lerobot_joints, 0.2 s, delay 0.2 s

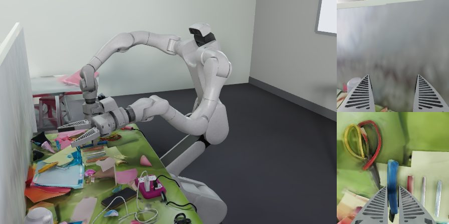R joints 36 -9 -153 -60 -5 50 24, 404 -154 28, 0 0 -100, -5 100 0, 27. L joints 55 2 -14 -116 -3 48 -1, 609 391 329, 98 19 -11, 20 -98 8, 119. Base. Camera 741 1530 821, -40 -85 -34, -91 42 0
{"right_j1.pos": 36.2, "right_j2.pos": -9.3, "right_j3.pos": -153.3, "right_j4.pos": -59.8, "right_j5.pos": -5.3, "right_j6.pos": 50.2, "right_j7.pos": 24.1, "right_grip.pos": 22, "left_j1.pos": 55.2, "left_j2.pos": 1.7, "left_j3.pos": -14.3, "left_j4.pos": -116.4, "left_j5.pos": -3.3, "left_j6.pos": 47.6, "left_j7.pos": -0.6, "left_grip.pos": 99, "forward.pos": 0.0, "left.pos": 0.0, "turn_left.pos": 0.0}

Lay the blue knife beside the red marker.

{"right_j1.pos": 35.3, "right_j2.pos": -9.1, "right_j3.pos": -153.3, "right_j4.pos": -58.9, "right_j5.pos": -5.7, "right_j6.pos": 50.1, "right_j7.pos": 23.8, "right_grip.pos": 0, "left_j1.pos": 55.2, "left_j2.pos": 1.7, "left_j3.pos": -14.3, "left_j4.pos": -116.4, "left_j5.pos": -3.3, "left_j6.pos": 47.6, "left_j7.pos": -0.6, "left_grip.pos": 99, "forward.pos": -0.3, "left.pos": -0.3, "turn_left.pos": 0.0}
